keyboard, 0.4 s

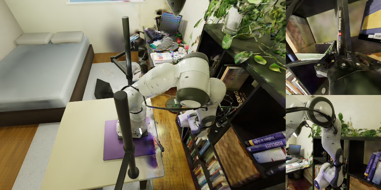R 573 776 565, 98 0 17, 17 20 -96, 34. Camera 1156, 0 72 69, 100 0 0

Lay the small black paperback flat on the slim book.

> d5 s1 x1
